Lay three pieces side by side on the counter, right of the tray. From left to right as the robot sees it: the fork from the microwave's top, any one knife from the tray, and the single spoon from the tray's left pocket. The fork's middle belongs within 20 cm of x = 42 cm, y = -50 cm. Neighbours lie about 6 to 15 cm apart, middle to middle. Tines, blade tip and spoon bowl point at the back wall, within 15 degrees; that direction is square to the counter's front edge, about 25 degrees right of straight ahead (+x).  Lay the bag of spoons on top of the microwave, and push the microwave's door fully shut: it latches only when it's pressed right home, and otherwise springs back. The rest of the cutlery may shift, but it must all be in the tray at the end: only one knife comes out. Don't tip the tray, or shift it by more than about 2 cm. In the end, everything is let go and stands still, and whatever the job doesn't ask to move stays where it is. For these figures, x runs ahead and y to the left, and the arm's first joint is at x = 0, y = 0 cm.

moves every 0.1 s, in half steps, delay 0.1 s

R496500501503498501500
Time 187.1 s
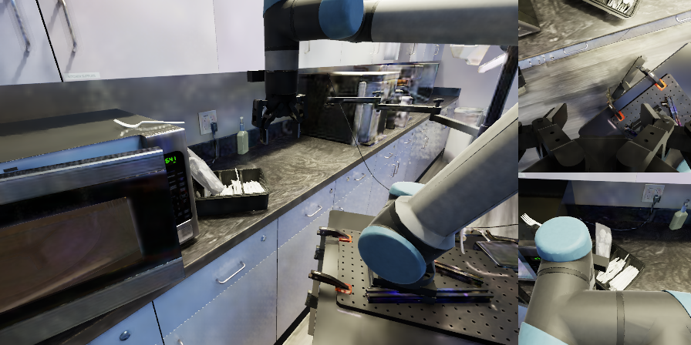C524 R513544399501600500586499552085

R483500499510494501500
R464498500520490501500
R441496494530486502500
R421490486538482506500
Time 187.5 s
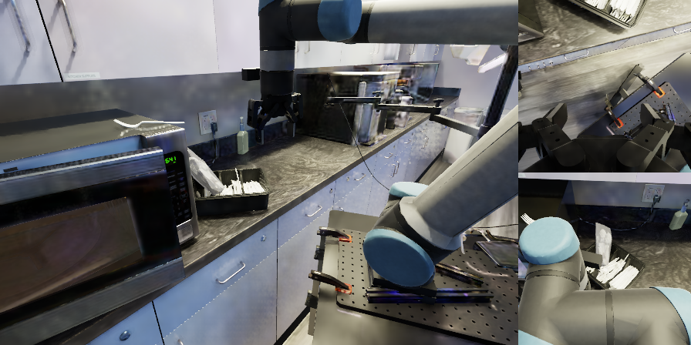C524 R508543399500600508583496555085

R402484469542480513500
R389476449545480520500
R383468426543480529500
R387460402541480535500
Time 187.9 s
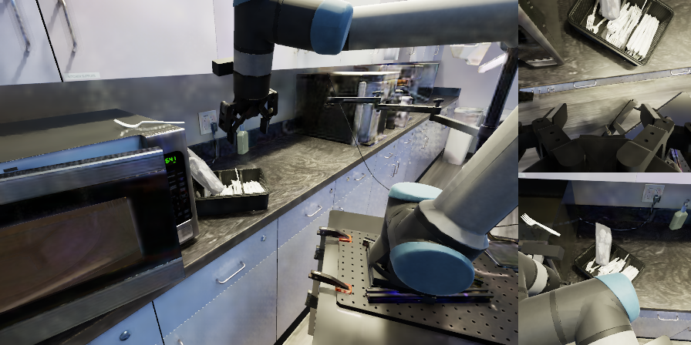C524 R490540392487593534577488563085

R399456385536482539500
R414456372529484540500
R436458372521486539500
R456464383513488534500
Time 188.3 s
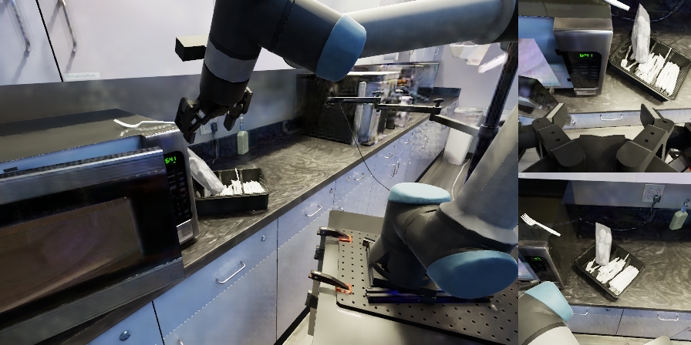C524 R472531372461577550572492569085

R472472408508492526500
R484484441504496517500
R495494474503498508500
R500502493
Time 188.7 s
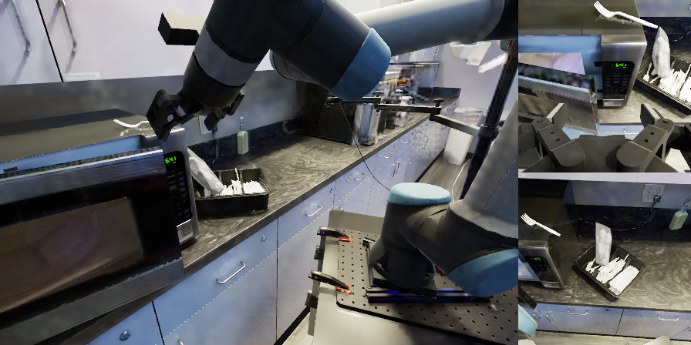C524 R467526356447567551570500572085

hold
hold
hold
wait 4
R492510498497500495487
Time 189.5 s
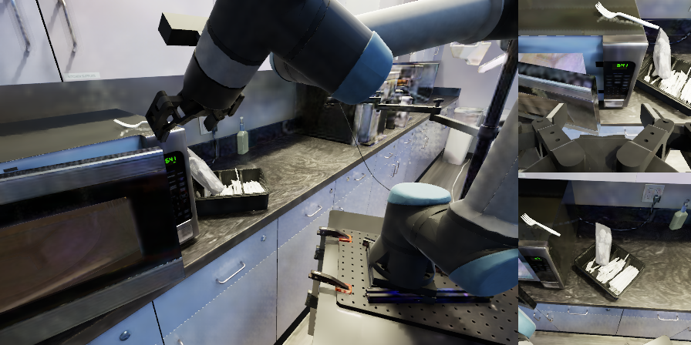C524 R467526356446567552569500572085

R483518497493500493487
R476522497491500489476
R477522498490500492487
R476520499492500491476
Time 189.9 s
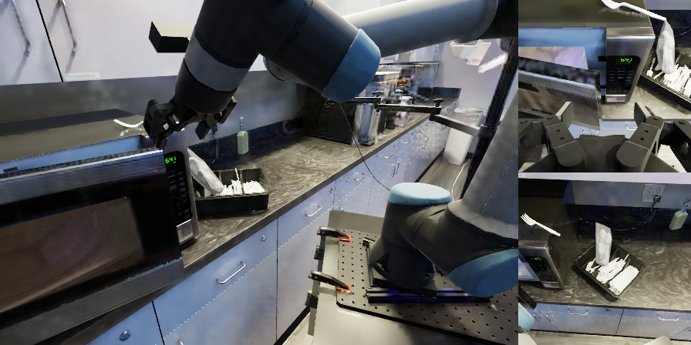C524 R464529355450571549569500572065

R477522498490500492487
R476520499491500489476
R477520498489502491487
R476520499492502491476
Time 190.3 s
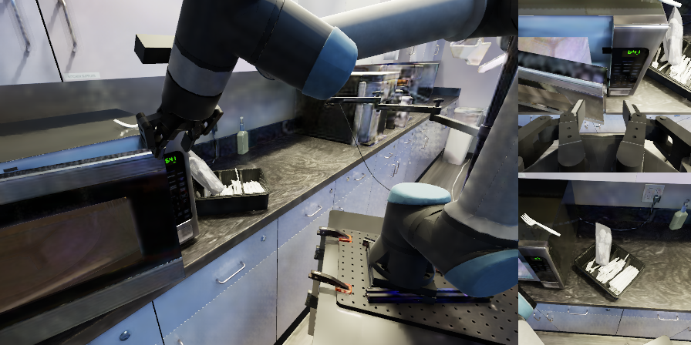C524 R460534355454577544569500572039

R474520498490500492487
R474520501489500491477
R475518502489500491489
R474514508489500488483
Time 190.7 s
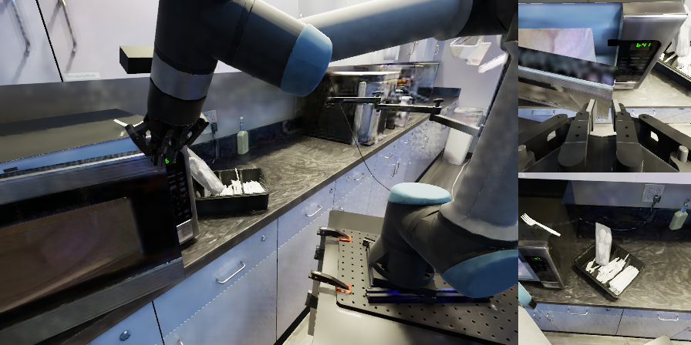C524 R456538355459582540569500572014

R472512509488500489493
R471506514487500487490
R473504518487500487500
R476498521487500487500
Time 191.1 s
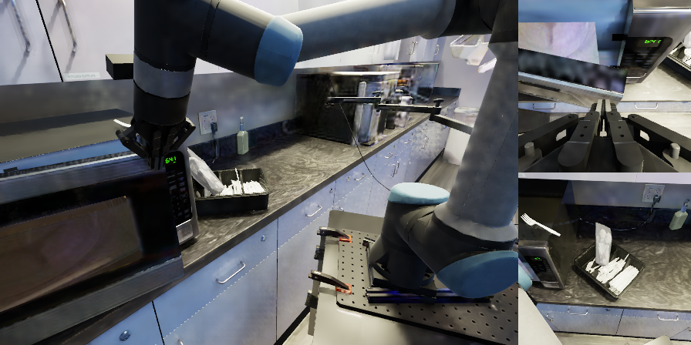C524 R451540357466588533569500572001

R477496523487500487500
R477496523487500487499
R475496524487500487499
R477496523487502487499
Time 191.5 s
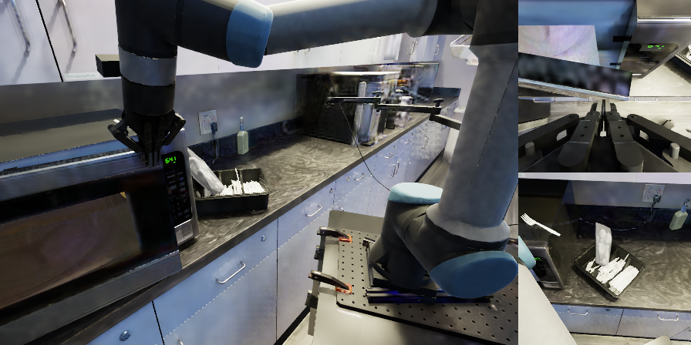C524 R447540360473593526569500572001

R477496523487500487499
R477496523487500487499
R475496524487500487499
R477496523487502487499
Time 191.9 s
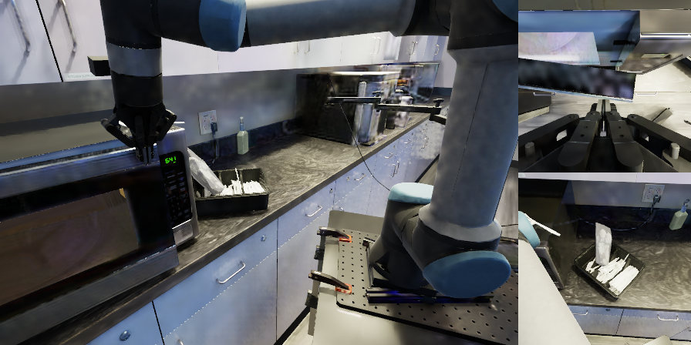C524 R443540364481597518569500572001

R477496523487500487499
R477496523487500487499
R475496524487500487499
R477496523487500487499
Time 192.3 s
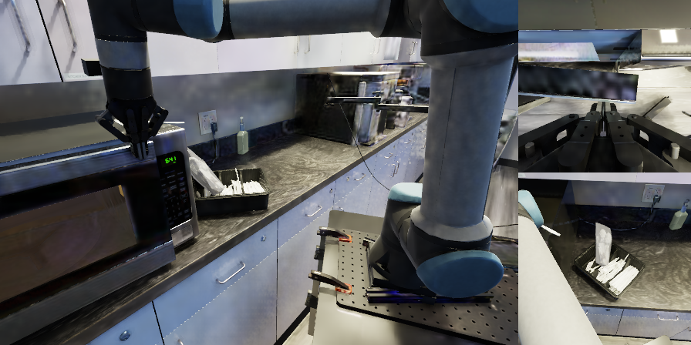C524 R439539368491599509569500572001

R477496523488500489499
R477496523488500489499
R475496524488500489499
R477498520492500491499
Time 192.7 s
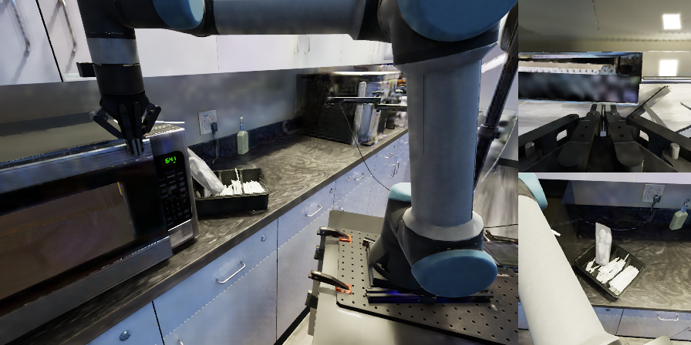C524 R435539372499600501569500572001

R482498517
R486498512
R489498512
R491498511
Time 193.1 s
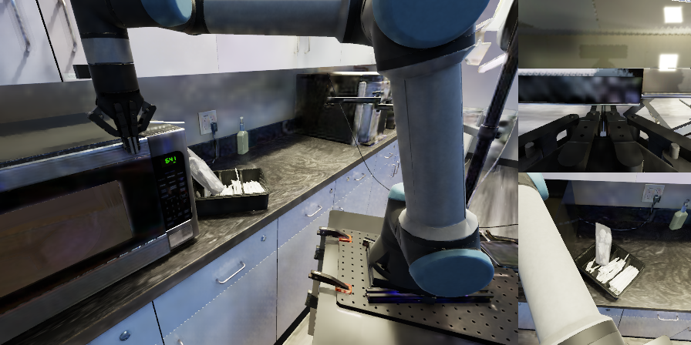C524 R433539373501600500569499572001

R492498510
R492498510
R493498507
R494498506
